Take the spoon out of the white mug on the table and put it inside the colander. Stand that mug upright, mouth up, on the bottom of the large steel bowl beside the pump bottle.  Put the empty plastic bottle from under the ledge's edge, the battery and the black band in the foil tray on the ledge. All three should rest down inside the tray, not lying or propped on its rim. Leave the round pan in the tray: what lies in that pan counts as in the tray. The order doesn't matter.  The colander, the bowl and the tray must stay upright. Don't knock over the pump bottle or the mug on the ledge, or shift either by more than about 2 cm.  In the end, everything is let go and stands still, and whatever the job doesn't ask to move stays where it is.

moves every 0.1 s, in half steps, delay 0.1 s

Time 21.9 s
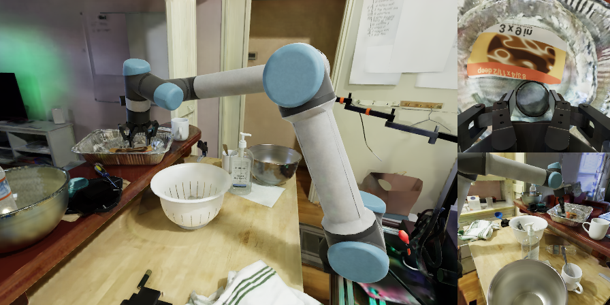C522 R417577452483594529585499553045

R499494499
hold
hold
hold
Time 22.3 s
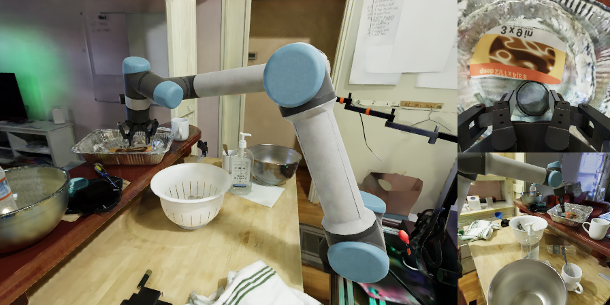C522 R417576452482594529585500553045

hold
R522486520497502500500
R579444565491508498500
R656394611486514495500
R648402601486512495500
R701374616481516494500
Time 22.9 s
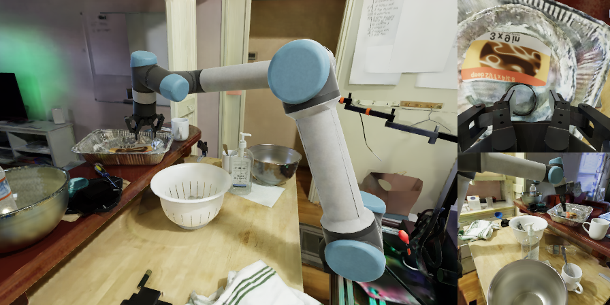C522 R425570458483595527586501551045

R657406582486512495500
R681398579483514495500
R660412561484512497500
R622436543489508498500
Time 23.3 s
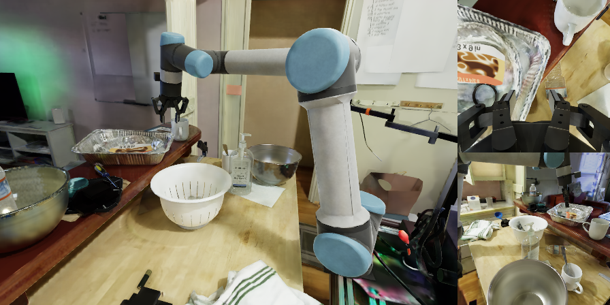C522 R445556469487597522589502546045

R581460526491506498500
R546482514496502499500
R524494506
R513500503
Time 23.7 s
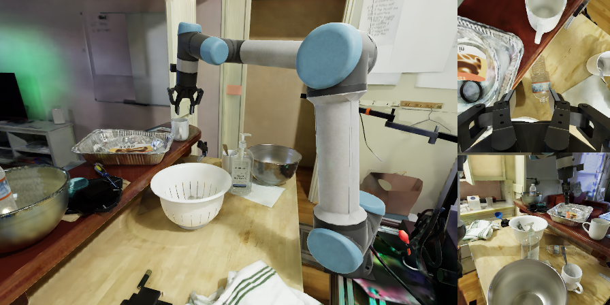C522 R457549474488597518590503543045

R507504501
R504504501
R503504500
hold
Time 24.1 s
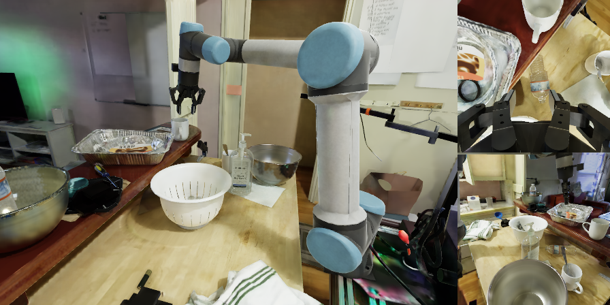C522 R458549474488598518590503543045

hold
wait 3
R514522515491508498500
R558572549467528492500
R622634586435556486500
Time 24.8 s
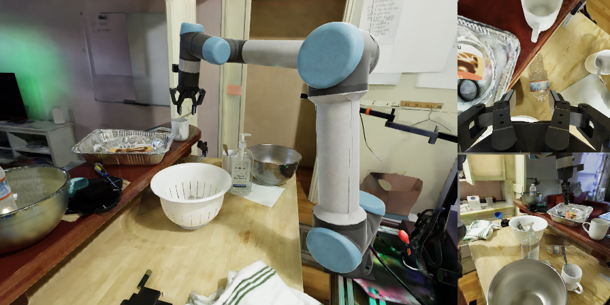C522 R459550474488598517590503543045

R684682615401586482500
R663654596414576485500
R686654592403590486500
R682630578403592489500
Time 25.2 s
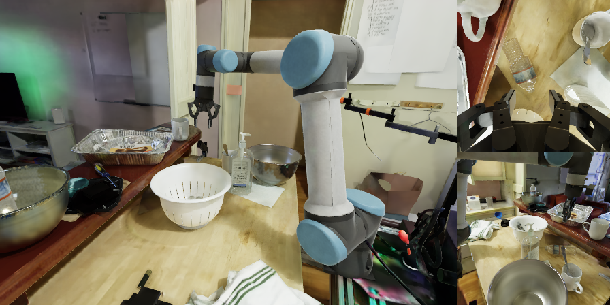C522 R476568485495599488599507515045

R658604562414582491500
R615572542437562495500
R570544527460540497500
R536522516480522498500
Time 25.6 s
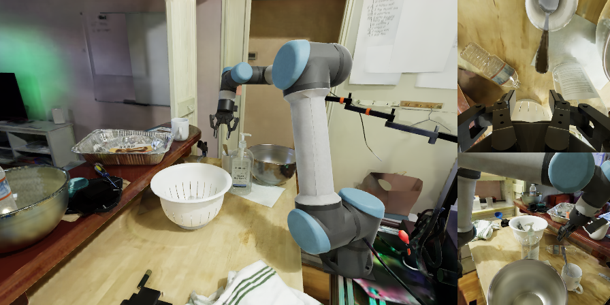C522 R495581493490590457598502481045

R517514507490510499500
R509508505496504499500
R503506503
R501504501
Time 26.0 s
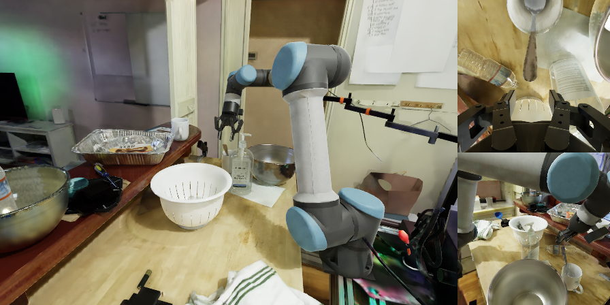C522 R498582494487587452597500474045

hold
hold
hold
hold
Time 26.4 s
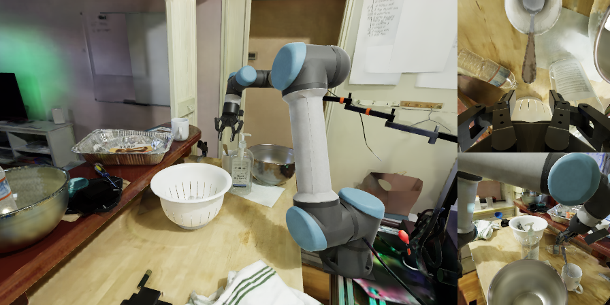C522 R498583495487587452596500474045

hold
R499506504500504500500
R499514507500508500500
R496522510500514500500
R498528511500516500500
R498532511500518500500
R499534513499520501500
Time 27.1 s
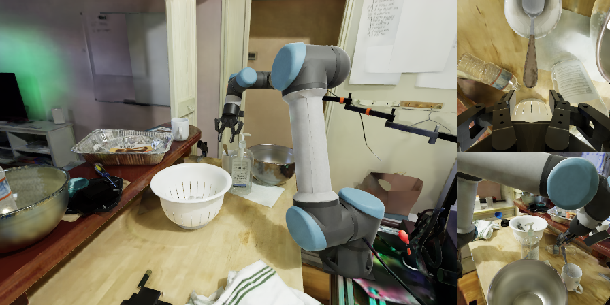C522 R498585496485587453595500470045

R501538511499516501500
R501540511499512501500
R502544510500506500500
R503546508
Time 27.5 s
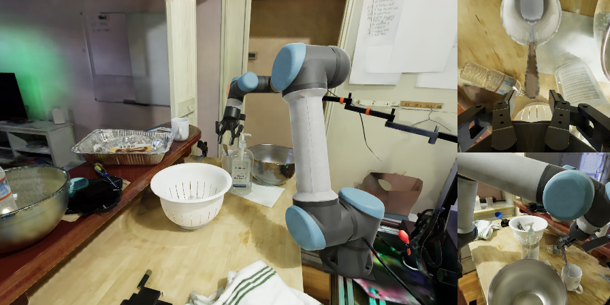C522 R498589497482587454593500463045

R503538505
R503532503
R503522503
R501516501
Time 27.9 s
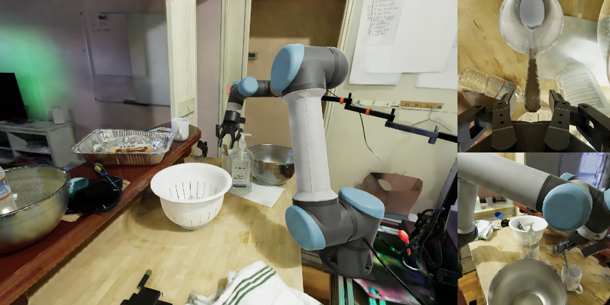C522 R498593498482587454593500463045

R503512500
R503510500
R503508500499500501460
R503506500499500501460
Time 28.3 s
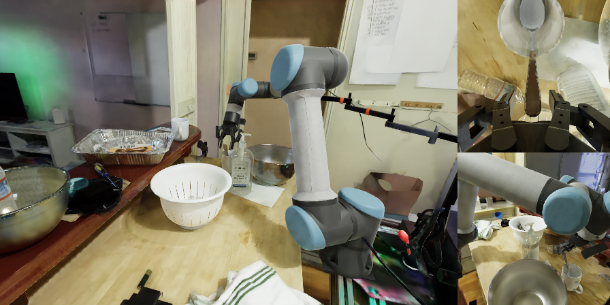C522 R498594498482587454593500463045

R503504500500500500460
hold
R500500500500500500470
R500500500500500500480
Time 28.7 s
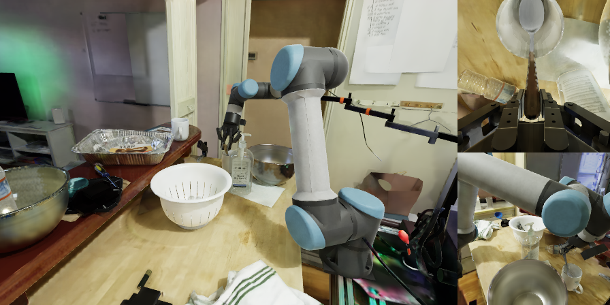C522 R498595498481587454593500463020

R500500500500500500480
R500500500500500500480
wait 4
R500488497
R498476496
R498464493
R497454492
R495448490
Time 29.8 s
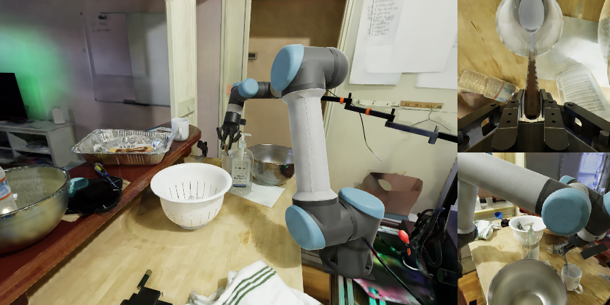C522 R498594498481586453593500463020

R492444491
R492442491
R492440491
R492440491
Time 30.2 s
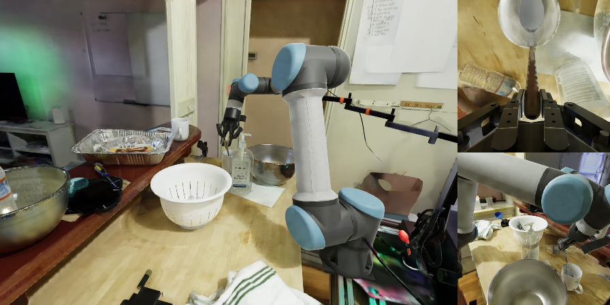C522 R498589497481586453593500463020

R494440489
R494440489
R492440488
R492440488
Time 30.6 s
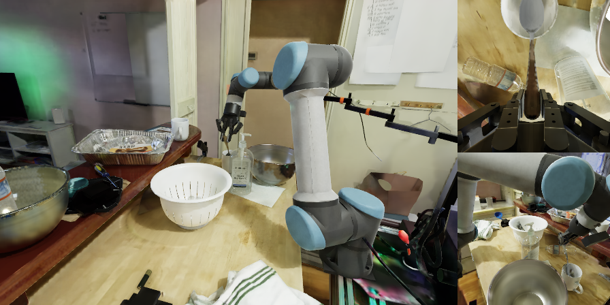C522 R497583496481586453593500463020

R492440488
R492440488
R494440489
R494452492
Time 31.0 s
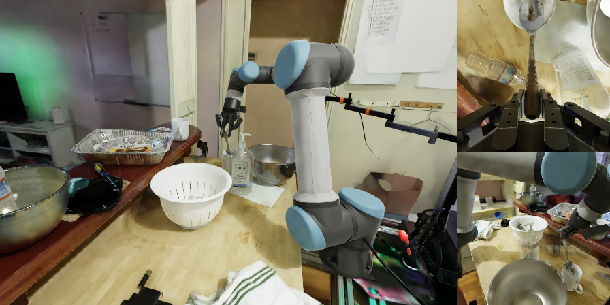C522 R497577495481586453593500463020

R494464495
R496474496
R496480496
R497486497
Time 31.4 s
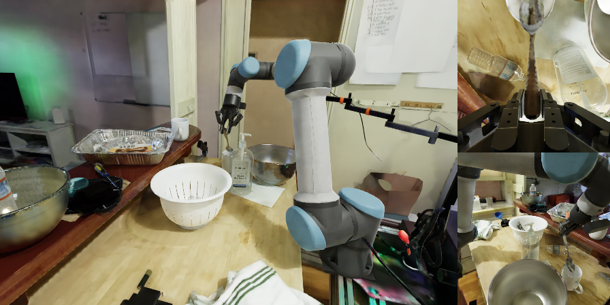C522 R496574494481586453593500463020

R497492497
hold
hold
hold
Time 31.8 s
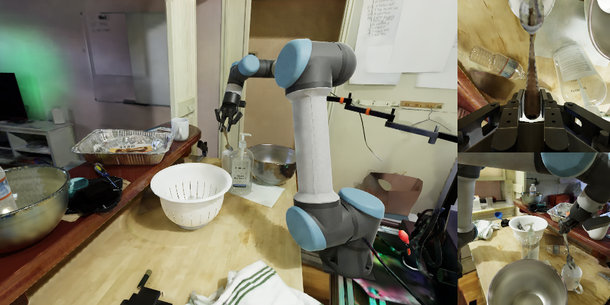C522 R496572494481587454593500463020

R501504501
R501504501
R501504501
R501504501
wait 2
R497502495500502497490
R480496477501504496490
R456490450507506493490
R427480417509510490490
R402470381515514486490
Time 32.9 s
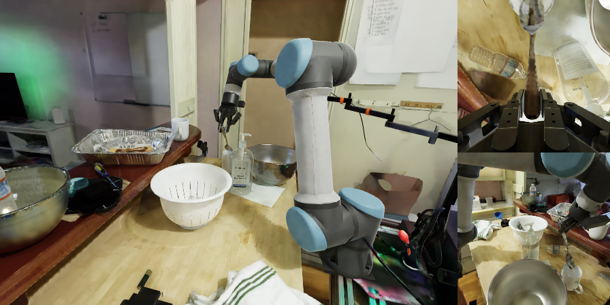C522 R494572491482587455592499461020

R384460347519520485490
R372454315522524487490
R369448288523528489490
R400458329519522493490
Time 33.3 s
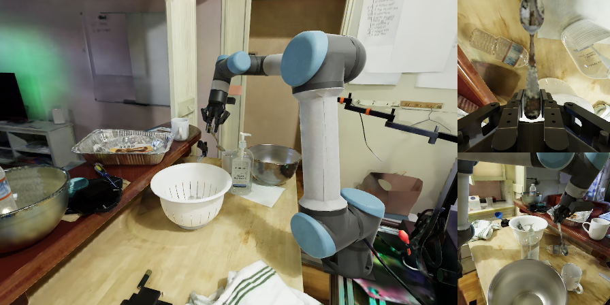C522 R481568475484591462589497455020

R408456314518524495490
R417454304517524499490
R420452285517528502490
R428450274516528506490
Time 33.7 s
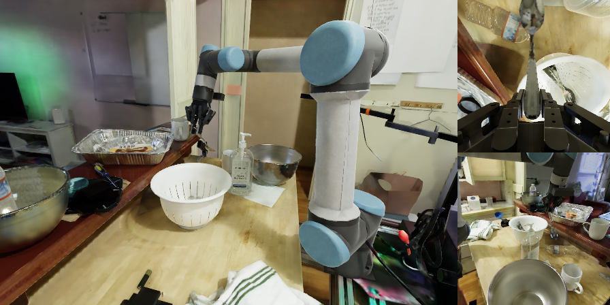C522 R469563452483594471584498445020

R441452280515528508490
R456456299510526509490
R471462330506522508490
R482470372505516507490
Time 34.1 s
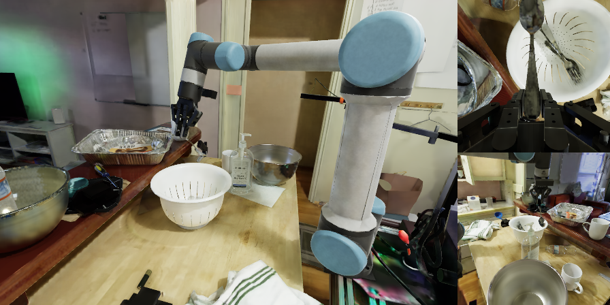C522 R461557427478595479577504436020

R491480417503510505490
R496486451502506504490
R498492475
R499494486
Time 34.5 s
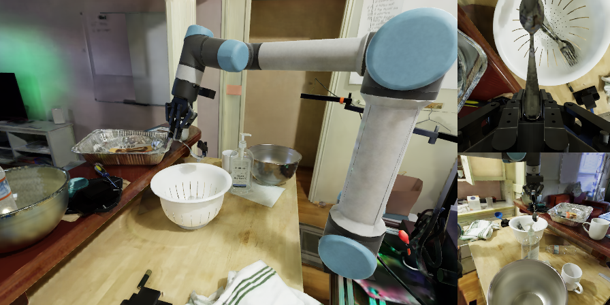C522 R459555415475595482573506432020

R499496492
R500496494
R500498497
hold
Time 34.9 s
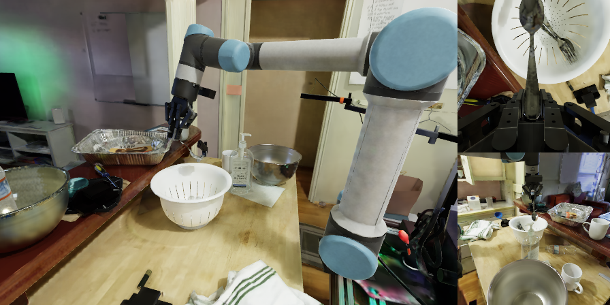C522 R459554414474595482573507432020

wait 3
R494522500500504497490
R484574500501514490490
R474642496503528481490
R471702488504540474490
R473728482507544471490
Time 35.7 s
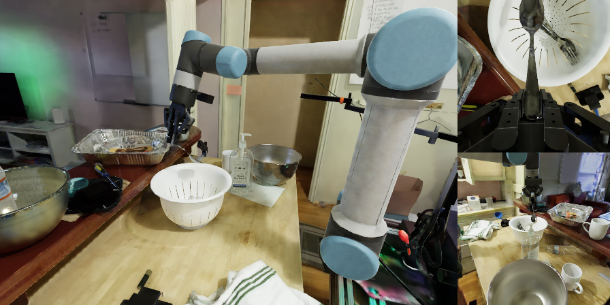C522 R457561413476596484570505428020

R483704480507540474490
R490648484506530481490
R496594489504518490490
R500552494502510494490
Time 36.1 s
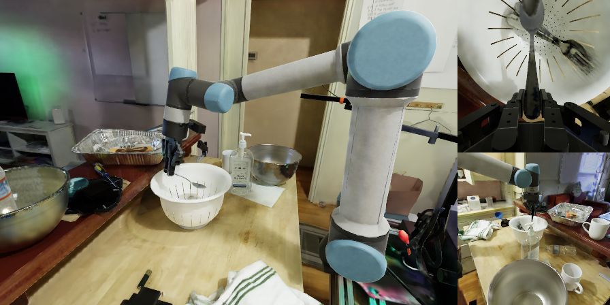C522 R455585411484598489557500418020

R500528497
R500514500
R500510500
R500506500
